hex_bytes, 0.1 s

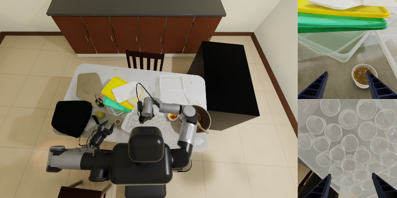R 1 1117 296, -7 100 -4, 87 8 49, 64. L -315 1188 303, 40 29 87, 91 -2 -41, 62. Camera 1271, 2 91 41, 100 -2 0

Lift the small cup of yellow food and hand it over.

8008008008008008006077A38668086F980F85357A
